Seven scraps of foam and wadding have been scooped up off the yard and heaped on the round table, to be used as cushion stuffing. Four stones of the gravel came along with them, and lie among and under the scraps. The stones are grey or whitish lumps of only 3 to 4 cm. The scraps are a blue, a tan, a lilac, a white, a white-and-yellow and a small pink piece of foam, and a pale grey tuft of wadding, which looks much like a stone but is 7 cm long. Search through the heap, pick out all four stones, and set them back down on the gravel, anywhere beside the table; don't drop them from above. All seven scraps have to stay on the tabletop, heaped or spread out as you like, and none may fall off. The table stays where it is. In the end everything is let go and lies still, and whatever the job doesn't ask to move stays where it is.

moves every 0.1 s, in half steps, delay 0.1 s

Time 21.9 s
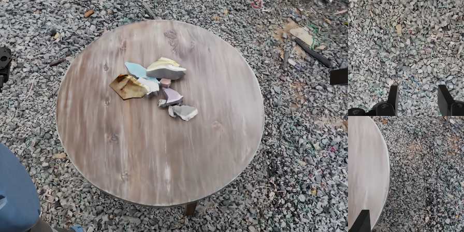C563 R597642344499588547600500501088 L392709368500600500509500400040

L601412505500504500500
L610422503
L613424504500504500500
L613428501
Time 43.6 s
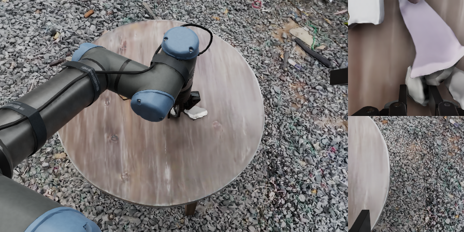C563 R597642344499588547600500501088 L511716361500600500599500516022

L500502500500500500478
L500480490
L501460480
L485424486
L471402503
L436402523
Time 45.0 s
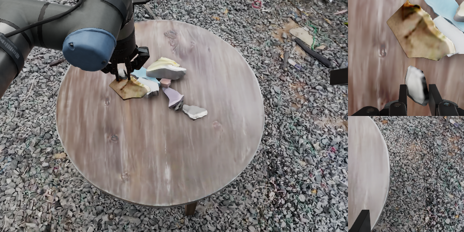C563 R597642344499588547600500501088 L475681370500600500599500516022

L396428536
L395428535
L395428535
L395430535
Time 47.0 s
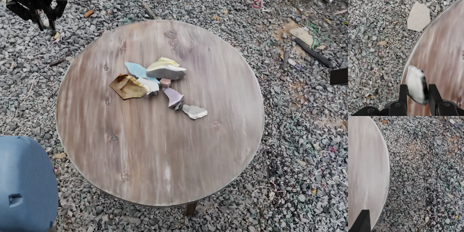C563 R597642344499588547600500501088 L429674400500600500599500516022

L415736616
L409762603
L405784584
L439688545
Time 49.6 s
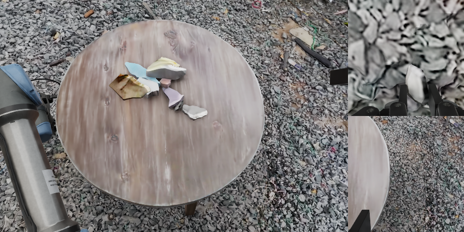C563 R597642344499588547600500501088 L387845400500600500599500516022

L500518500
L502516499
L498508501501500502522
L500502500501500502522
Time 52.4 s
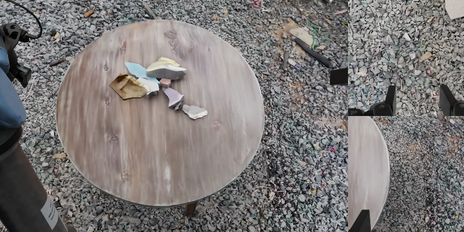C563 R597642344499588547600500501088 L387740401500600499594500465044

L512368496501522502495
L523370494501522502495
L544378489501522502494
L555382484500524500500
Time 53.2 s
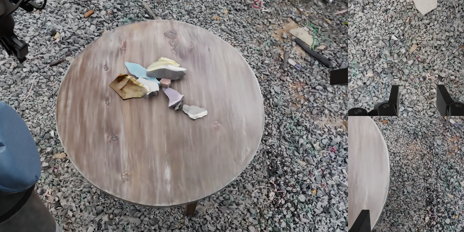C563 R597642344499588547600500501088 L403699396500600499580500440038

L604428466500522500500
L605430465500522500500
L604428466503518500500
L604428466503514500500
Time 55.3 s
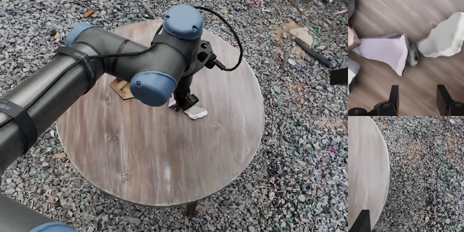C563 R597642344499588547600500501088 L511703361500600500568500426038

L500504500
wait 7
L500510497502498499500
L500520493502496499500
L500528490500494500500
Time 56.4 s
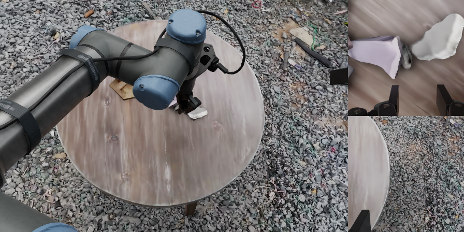C563 R597642344499588547600500501088 L512705361500600500568500427038

L501526492500494500500
L501528492500494500500
L501530492500494500500
L501528494
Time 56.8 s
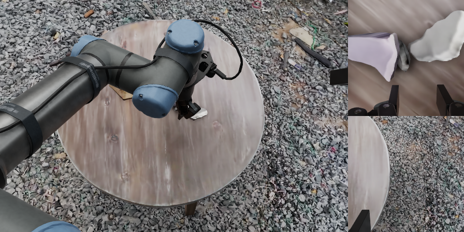C563 R597642344499588547600500501088 L512710359500600500571500430038

L500528497
L500528500
L500528500
L494518509
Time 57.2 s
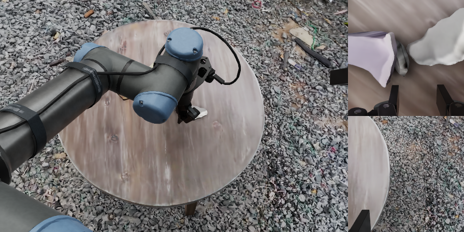C563 R597642344499588547600500501088 L512714359500600500572500430038

L488508518
L490500527
L496500529
L507500527
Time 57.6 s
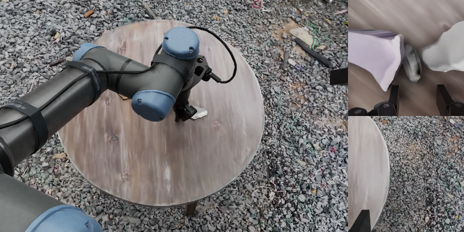C563 R597642344499588547600500501088 L511717362500600500572500430038

L513502525
L522500521
L527500518
L520500511500500500462
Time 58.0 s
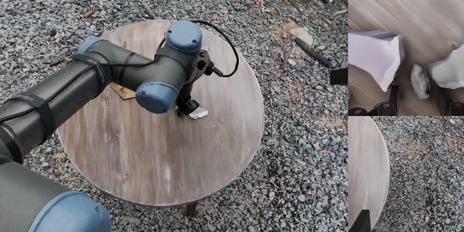C563 R597642344499588547600500501088 L513717366500600500572500430038

L508500504500500500462
L500500500500500500463
L500498500500500500478
L500498500500500500483
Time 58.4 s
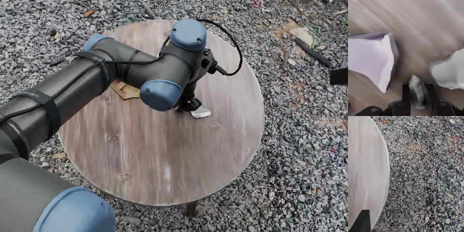C563 R597642344499588547600500501088 L515717367500600500572500430017

L500498500500500500483
L501478502502500499483
L501458502
L491424504
L479408508
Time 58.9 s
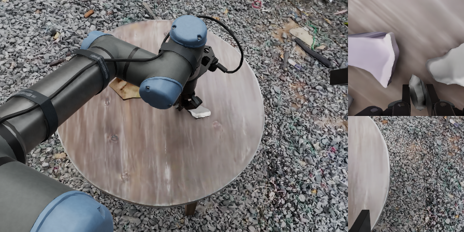C563 R597642344499588547600500501088 L515715367500600500572500430017

L449410521
L427424529
L426446530
L443456523
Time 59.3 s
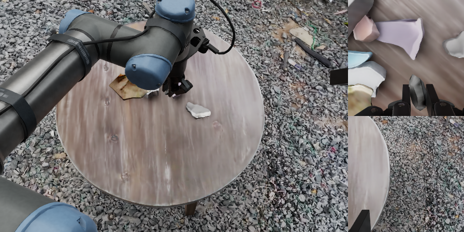C563 R597642344499588547600500501088 L505699371500600500572500431017

L472478512
L489488505
hold
hold
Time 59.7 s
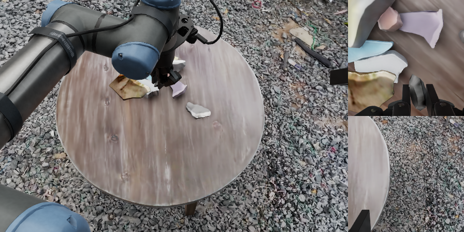C563 R597642344499588547600500501088 L500695373500600500572500431017

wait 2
L480498514
L429498552
L353500601
L278502633
L226504636
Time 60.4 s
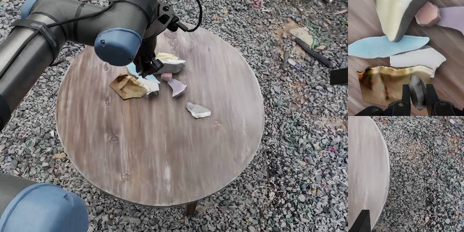C563 R597642344499588547600500501088 L484694384501600500572500430017

L310502584
L305504566
L297504552
L251504555
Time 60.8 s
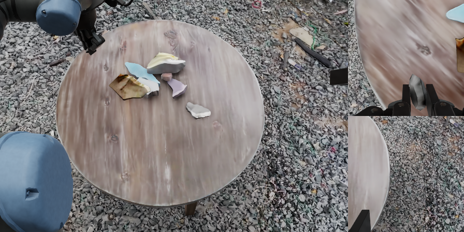C563 R597642344499588547600500501088 L445694401501600500572500430017

L334504528
L422504511
L480504502
L500504500
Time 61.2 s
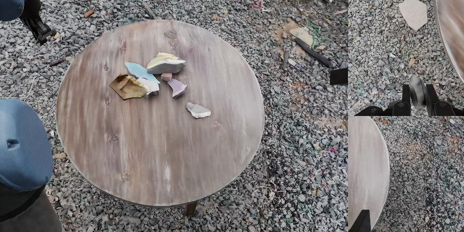C563 R597642344499588547600500501088 L418694406500600500572500431017

L500504500
L500504500
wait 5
L497512507
L487544526
L472592554
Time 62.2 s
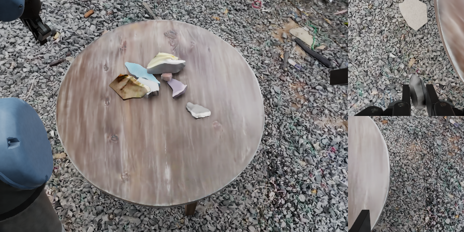C563 R597642344499588547600500501088 L418695406501600500572500431017

L455646578
L444694591
L436736589
L433770579
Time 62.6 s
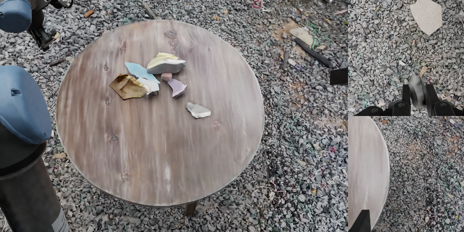C563 R597642344499588547600500501088 L410724420501600500572500430017

L432798560
L457698530
L460704513
L463724496
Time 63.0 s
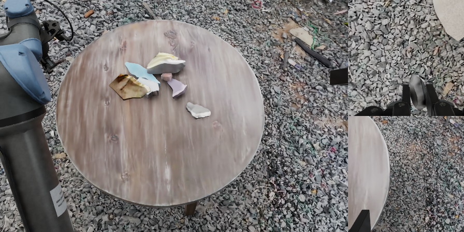C563 R597642344499588547600500501088 L400767430501600500572499430017

L467704494
L474692477
L479696466
L477754443
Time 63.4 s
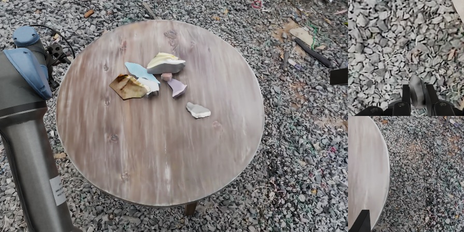C563 R597642344499588547600500501088 L394804428501600500572500430017

L486710439
L491656445
L496596463
L499542484
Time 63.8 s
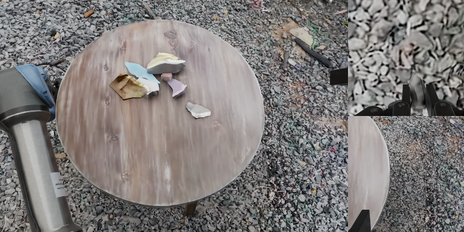C563 R597642344499588547600500501088 L392840418501600500572500430017

L499510498
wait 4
L498508501
L498516501498500501490
L500524500
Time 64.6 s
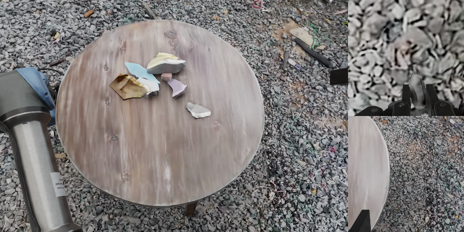C563 R597642344499588547600500501088 L392844417501600500572500430017

L499524498
L502522499
L498516501
L498508501501500502522
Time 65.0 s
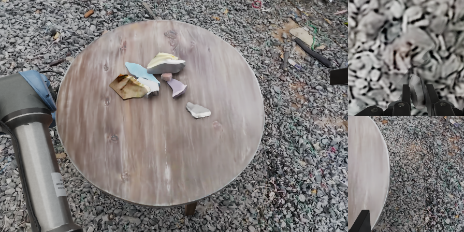C563 R597642344499588547600500501088 L392848416500600499572499430017

L500502500501500502522
L500498500501500502522
L502498499500500500513
L500478500
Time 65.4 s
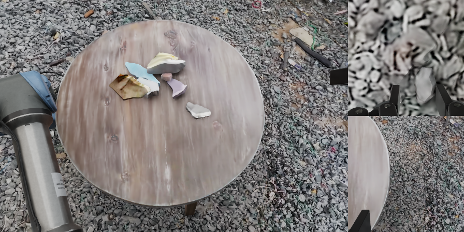C563 R597642344499588547600500501088 L392849416500600500572500430038

L500460500
L500426503
L500410503
L501392504500500500522
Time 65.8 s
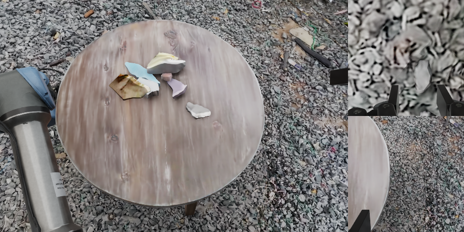C563 R597642344499588547600500501088 L392841416500600500572500430039

L501390504500500500522
L501388504500500500540
L500390503501500502534
L501412502501500502526
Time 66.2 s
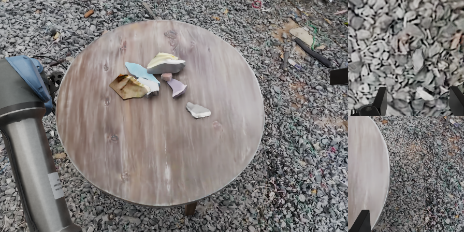C563 R597642344499588547600500501088 L392822416500600499572500430067

L501432502500500500514
L501464502
L500482503
hold
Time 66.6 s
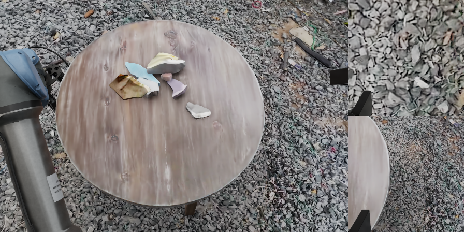C563 R597642344499588547600500501088 L392811417500600499572500430087

hold
hold
hold
hold
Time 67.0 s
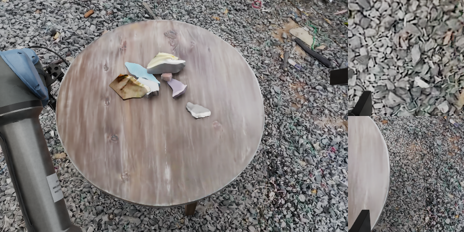C563 R597642344499588547600500501088 L392811417500600499572500430087

hold
hold
hold
hold
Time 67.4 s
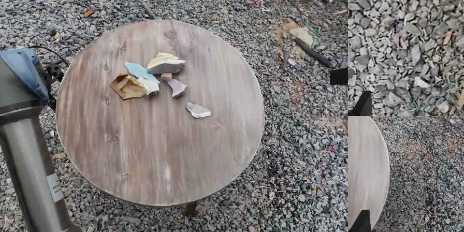C563 R597642344499588547600500501088 L392811417500600499572500430087

hold
hold
hold
hold
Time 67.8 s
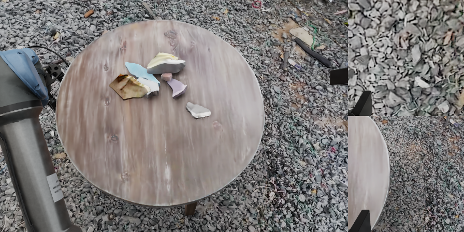C563 R597642344499588547600500501088 L392811417500600499572500430087

done
